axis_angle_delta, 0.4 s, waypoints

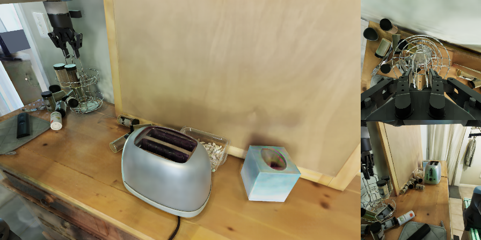R 576 211 270, 4 -1 -100, 35 -94 3, 35. Camera 35 -561 526, 75 34 -57, 44 -90 5

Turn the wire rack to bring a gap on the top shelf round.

position: 0.1 -0.2 -0.1; rotation: 0.05 -0.01 -1.00 19.6
